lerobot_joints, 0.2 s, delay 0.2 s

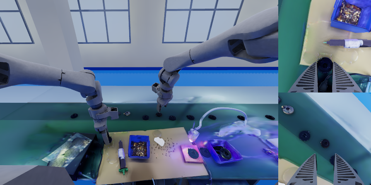R joints 26 -19 -133 -78 122 -44 -23, 424 -137 126, 45 -7 -89, 55 -76 34, 57. L joints -16 52 120 -107 -49 56 -38, 221 218 47, 1 -8 -100, -97 -25 1, 47. Base. Camera -244 25 602, 89 0 -46, 0 -100 0
{"right_j1.pos": 26.5, "right_j2.pos": -18.7, "right_j3.pos": -132.8, "right_j4.pos": -78.1, "right_j5.pos": 122.2, "right_j6.pos": -44.3, "right_j7.pos": -23.0, "right_grip.pos": 47, "left_j1.pos": -16.4, "left_j2.pos": 51.9, "left_j3.pos": 120.3, "left_j4.pos": -107.3, "left_j5.pos": -49.4, "left_j6.pos": 55.6, "left_j7.pos": -37.6, "left_grip.pos": 39, "forward.pos": 0.0, "left.pos": 0.0, "turn_left.pos": 0.0}

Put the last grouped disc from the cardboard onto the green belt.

{"right_j1.pos": 26.5, "right_j2.pos": -18.7, "right_j3.pos": -132.8, "right_j4.pos": -78.1, "right_j5.pos": 122.2, "right_j6.pos": -44.3, "right_j7.pos": -23.0, "right_grip.pos": 48, "left_j1.pos": -19.8, "left_j2.pos": 52.6, "left_j3.pos": 120.1, "left_j4.pos": -100.2, "left_j5.pos": -46.1, "left_j6.pos": 53.3, "left_j7.pos": -40.3, "left_grip.pos": 25, "forward.pos": -0.2, "left.pos": 0.0, "turn_left.pos": 0.0}
